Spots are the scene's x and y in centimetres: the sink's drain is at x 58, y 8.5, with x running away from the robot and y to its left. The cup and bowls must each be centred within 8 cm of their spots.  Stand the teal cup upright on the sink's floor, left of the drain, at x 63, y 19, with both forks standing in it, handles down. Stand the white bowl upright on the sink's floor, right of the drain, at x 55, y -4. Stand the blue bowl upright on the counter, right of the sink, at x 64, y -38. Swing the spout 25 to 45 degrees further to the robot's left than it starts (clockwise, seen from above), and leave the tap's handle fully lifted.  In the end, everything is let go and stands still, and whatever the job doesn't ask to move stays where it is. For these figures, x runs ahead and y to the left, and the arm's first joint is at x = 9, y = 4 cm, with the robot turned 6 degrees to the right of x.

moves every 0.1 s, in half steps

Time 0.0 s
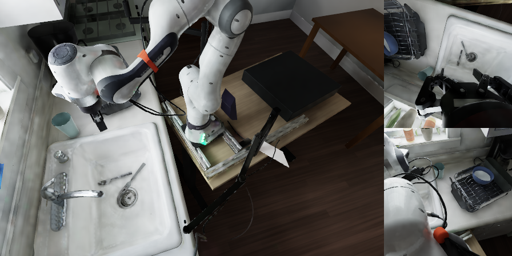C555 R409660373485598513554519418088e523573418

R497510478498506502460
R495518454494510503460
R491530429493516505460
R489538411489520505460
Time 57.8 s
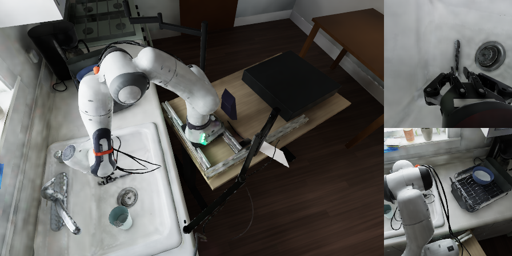C555 R392767357518598508539500408036e443611384

R491538495
R491540495
R489538495
R489534493
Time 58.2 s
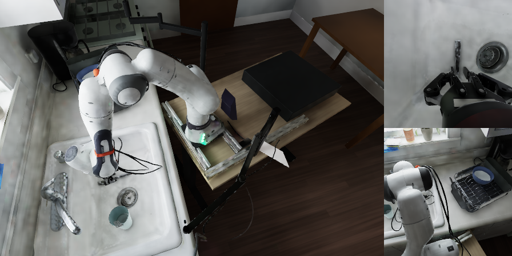C555 R393770357518598507539500408036e442612384

R487528493
R485522492
R483520492
R483520492
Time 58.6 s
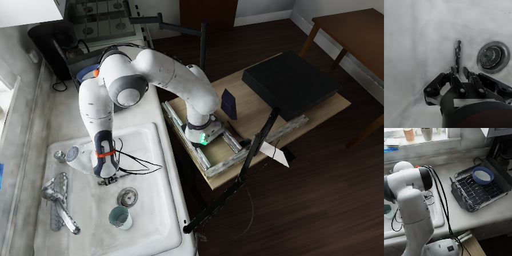C555 R393771357517598507539500408036e442613384

R485518494
R489516495
R492510497
R496504498
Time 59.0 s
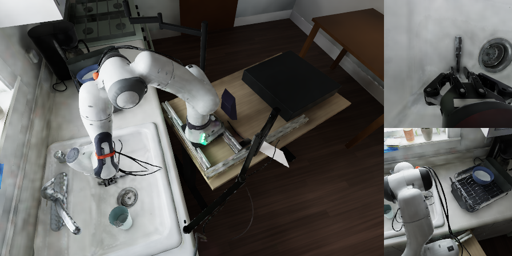C555 R391773356516598506539499408036e441615383

hold
hold
hold
hold
R502500502500498500464
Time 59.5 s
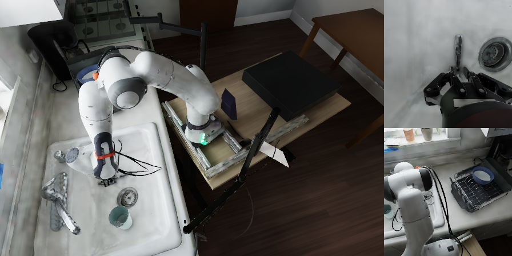C555 R391773356516598506539499408035e441615383

R502500502500498500464
R502500502500498500466
R504500502500498498476
R504500500500500500484
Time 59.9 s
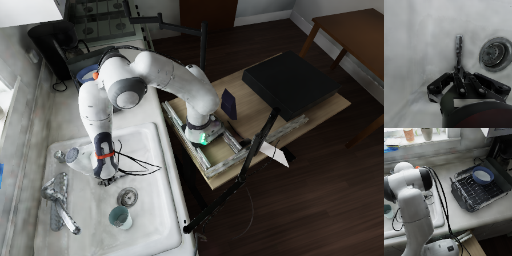C555 R391773357516598507540500408015e441615383

R504500500500500500485
R504500500500500500485
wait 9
R504476500
R504454500
R507426491492492501490
R508402485486488504490
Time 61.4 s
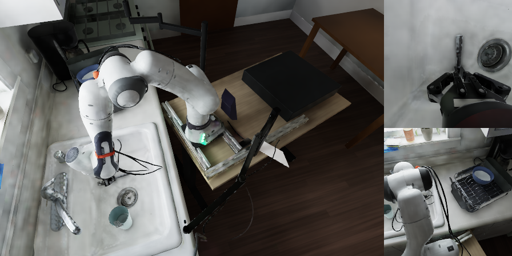C555 R391771356516599506542499409015e442613384

R513388474477480507490
R519386470469474510490
R524394469465470512490
R527402471463468512490
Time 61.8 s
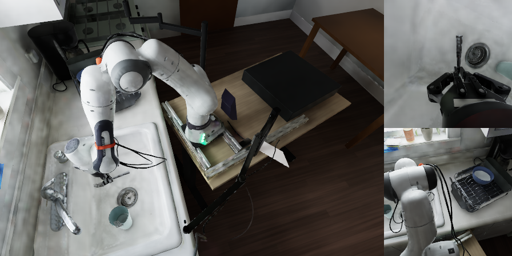C555 R392760350511599496553490416015e446604390

R527408471461468513490
R525410471461468515490
R523410471461468515490
R521412473463466514490
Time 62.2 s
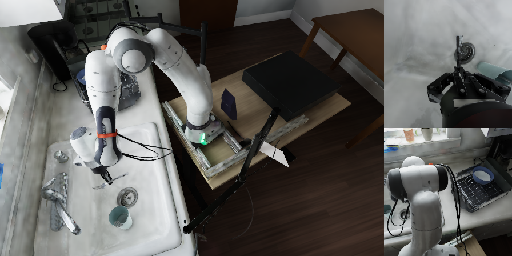C555 R397748343508597475570477432015e449597402

R519414472464466516490
R517416470464466516490
R518420468464468516490
R518424466464468516490
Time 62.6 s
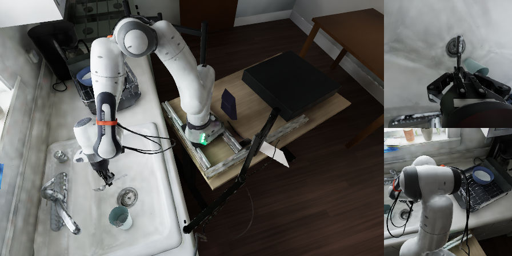C555 R400739337507592461581472448015e451594413

R517430460462468517490
R515436454461468515490
R514442448459468515490
R511444444457468515490
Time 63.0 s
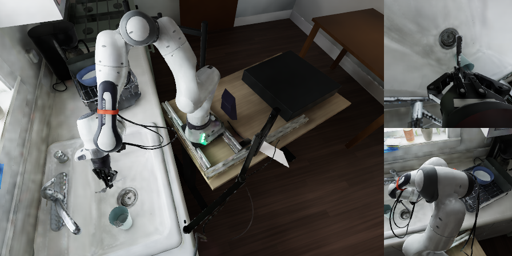C555 R406729330510584446591471472015e451596427

R511446440457468515490
R511446438456468515490
R512448436456468515490
R512450436456468515490
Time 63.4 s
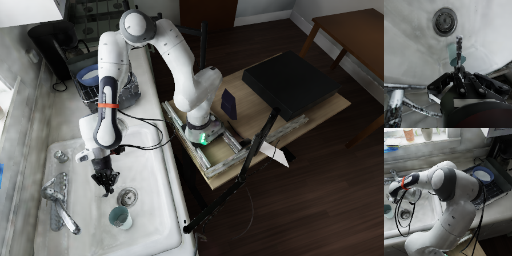C555 R410723321515573433596474494015e448604438

R514452434455466513490
R514452434455466513490
R514454432455466511490
R510456432455466511490
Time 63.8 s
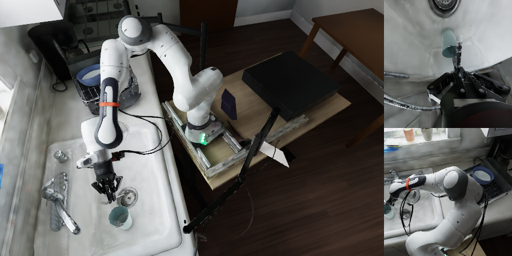C555 R416719312523561424597482515015e443616446

R498464452465476508490
R495468456469478508490
R493470461473478507490
R494472463475478507490
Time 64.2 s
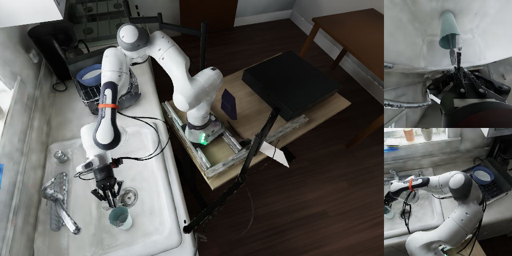C555 R420716305530551419595489529015e440627449

R488476471478484505490
R487480473482486504490
R487484477484488504490
R487484479487488506490
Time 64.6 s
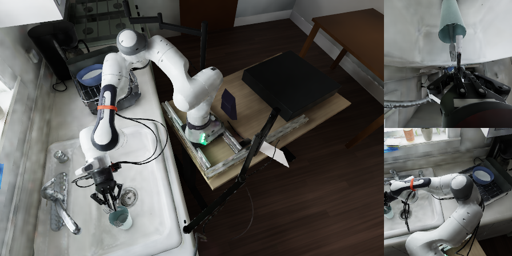C555 R421714301534545417593494536015e438634450

R488486481489488505490
R486486484489488505490
R486486484488488503490
R484488488490490503490
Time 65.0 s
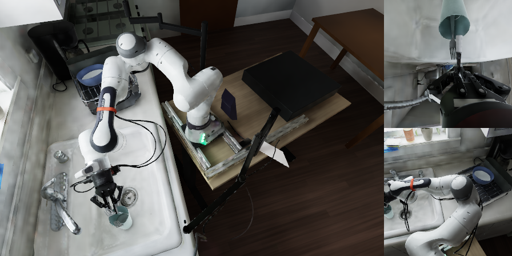C555 R423713298538541417591498540015e437637449

R481490492494494503490
R479492496496496502490
R480494500
R478494503
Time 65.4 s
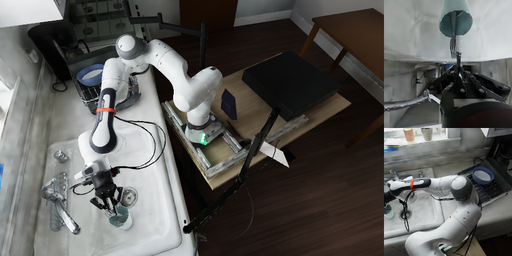C555 R423713297538540417591499541015e436639449

R478494503
R480494504
R488496503
R494498503
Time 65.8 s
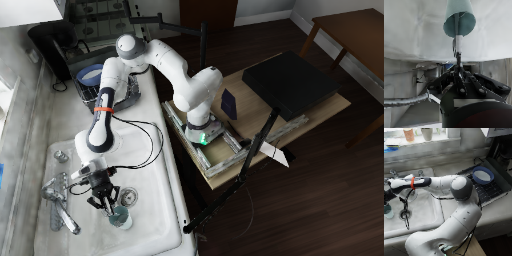C555 R420712297539540417591500542015e436639449

R500500500
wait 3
R502522500
R502542502
R500568502
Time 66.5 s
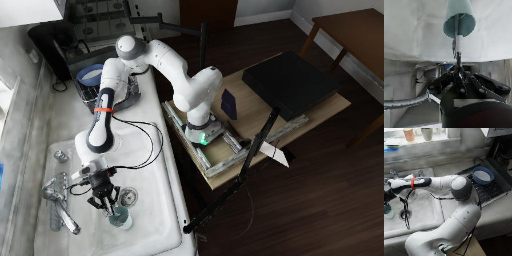C555 R421714297540540417590500543015e436641449

R498588502
R496596500
R494596499
R493570495
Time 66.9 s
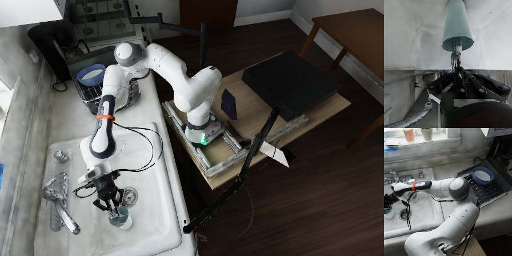C555 R421726298541540418590499544015e434647447

R491562495
R491554495
R492554497
R494548499
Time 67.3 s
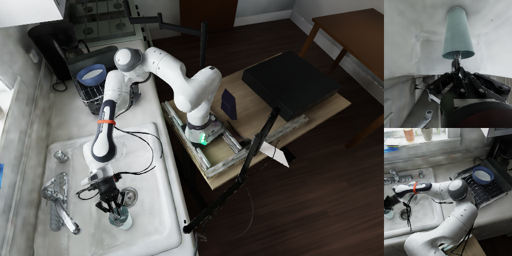C555 R421732298541539417590499544015e434652446

R494544499
R494538499e492508485
R496536498e492504483
R496534498
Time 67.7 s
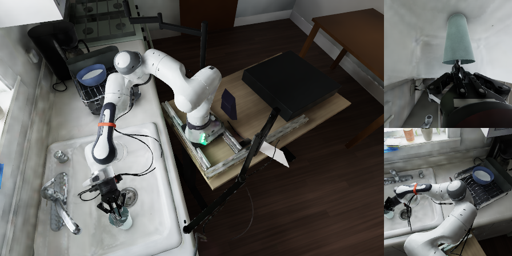C555 R421737298541539417590500544015e433654445

R496532498
R496532498
R496528498
R496522498
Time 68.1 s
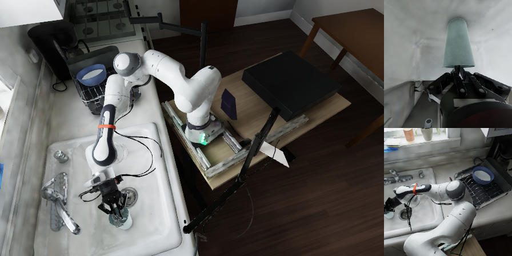C555 R421740298541539418590500544015e433655444

R496518498
R496514498
R496512500
R498512500
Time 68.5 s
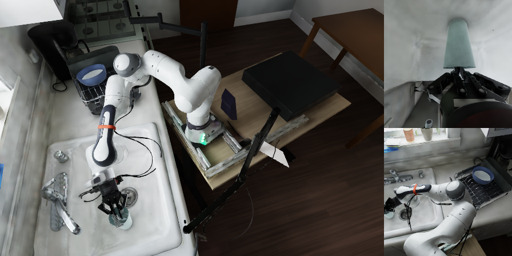C555 R420741298541539417590500544015e433656444

R498512500
R498512500
R500508500
hold
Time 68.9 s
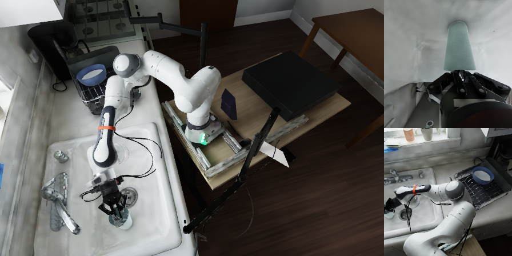C555 R420742298539539417591500542015e432656443

hold
hold
hold
hold
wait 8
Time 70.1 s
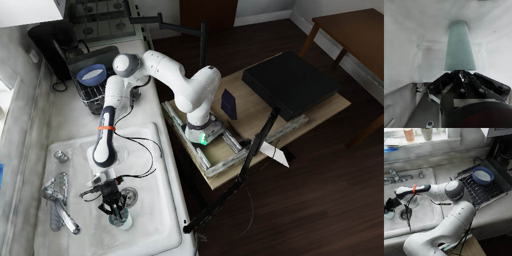C555 R420742298539540417591500542015e432656443

hold
R502498502500500498514
R500498502500500498513
R500500502500500498513
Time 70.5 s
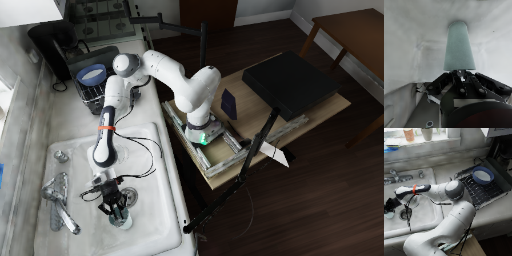C555 R420742298539540417591500542025e432655443

R500500502500500500506
hold
hold
hold
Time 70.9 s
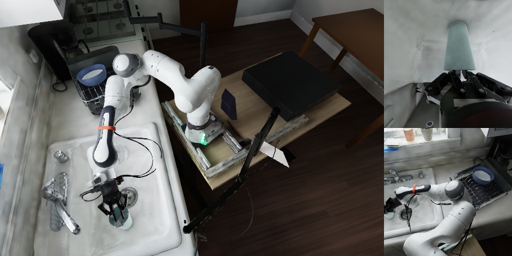C555 R420742298539540417591500542028e432655443

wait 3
R492484519
R484470536
R474454555500500500506
R470440568502500498506
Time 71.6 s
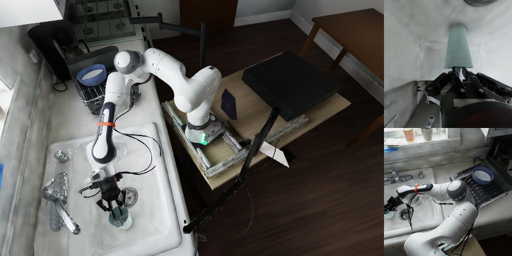C555 R417740303538540417591500541031e434653447

R467436574504502498505
R465436577506506497500
R467438574510508497500
R468440572512508497500
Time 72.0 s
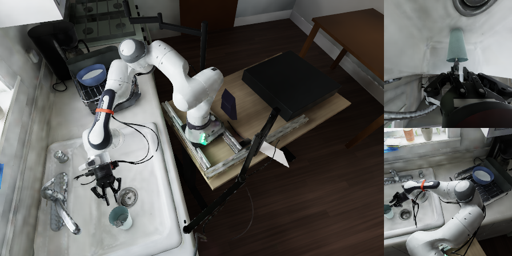C555 R411732314535542416593499538034e439645455

R468440572512508497500
R466442573512508497500
R464442573512510497500
R465442575512510497500
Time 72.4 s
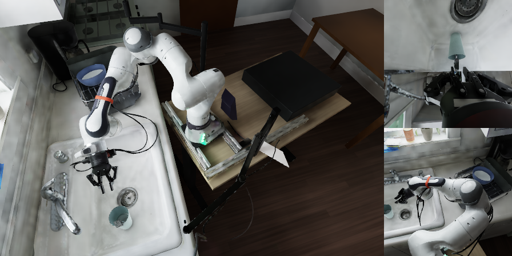C555 R405725325531546417594497533034e445635461

R462440573512510499500
R462440573512510499500
R460440573512510499500
R460440573512510499500
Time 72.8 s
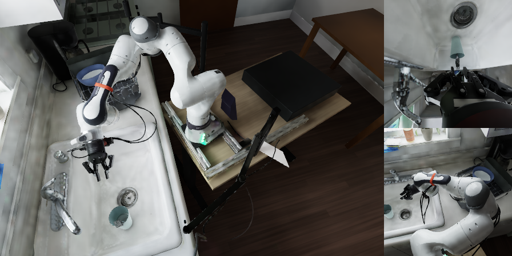C555 R400718337526550417596496527034e452627466

R458440573512512499500
R458438573512512499500
R459438575512512499500
R459438575512510499500
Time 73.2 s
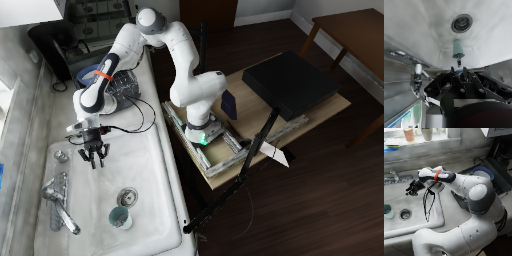C555 R394711348521554419598494521034e460619468

R459440577512512499500
R457442578512512499500
R455442580510512499500
R455442582510512499500
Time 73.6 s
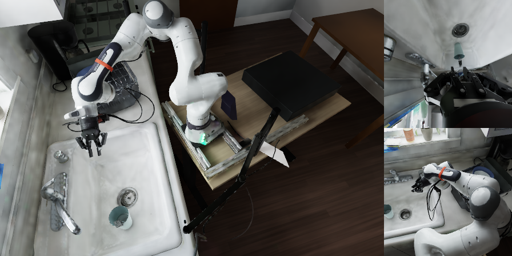C555 R390706360517559421599492515034e467612469

R454442584510512499500
R454440586510512499500
R454442588510512499500
R454442588510512501500
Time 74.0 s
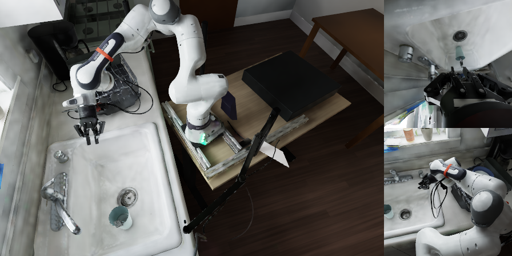C555 R386700372513563423599491509034e474607470

R456444590510512501500
R459446592510512501500
R461448595510512501500
R463448597510514501500
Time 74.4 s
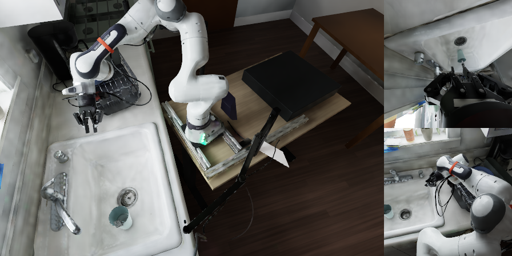C555 R382696386509566426600491503034e480603470

R465450597510514501500
R467450599510514501500
R470454600510512501500
R470454600510512501500
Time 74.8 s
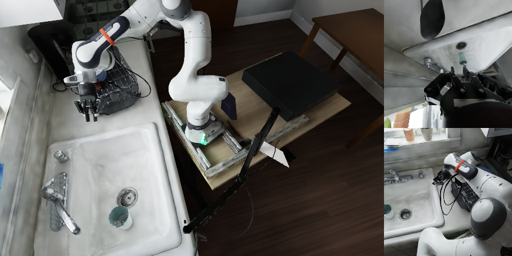C555 R380693400504570428599490496034e486599469

R470456602512512501500e524474485
R470456602512512503500e522476485
R470456604512512503500
R472456606512512503500
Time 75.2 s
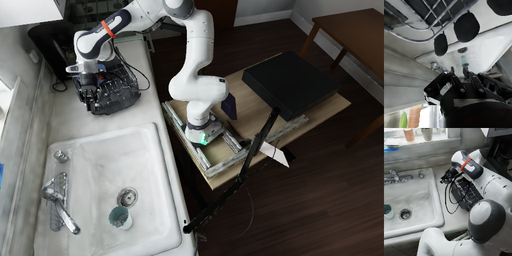C555 R378690413500573432599490489034e490597468

R472456606512510503500
R473456608512510503500
R473460610512510503500
R473462612512510503500
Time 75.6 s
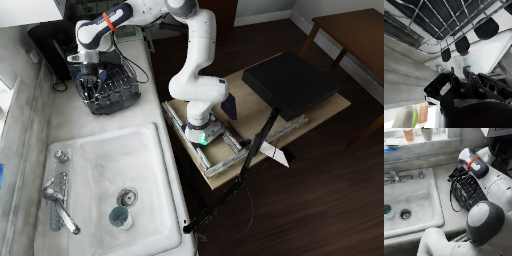C555 R377687427496576435598491483034e492595466

R475466614514512500500
R476468616514512500500
R478472617514512500500
R478474617514512500500
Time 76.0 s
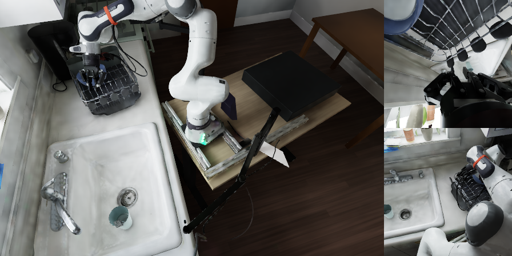C555 R375685441493580440597492477034e494594466

R480478617512512501500
R480480617512512501500
R482486617512512501500
R482488617512512501500
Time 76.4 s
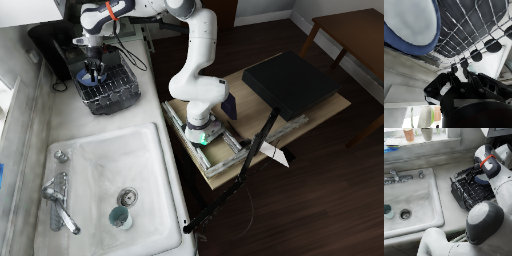C555 R374684456489583445595493471034e494594466

R482494615512512501500
R481496613512512501500
R482496583508508499500e481510506
R483498575508506499500e479512507
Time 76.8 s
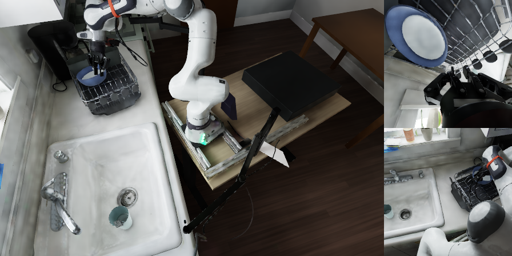C555 R374685470486585450593495465034e494595467

R482500567508504499500
R484500566508504501500
R487498558506504501500
R488500554506504501500
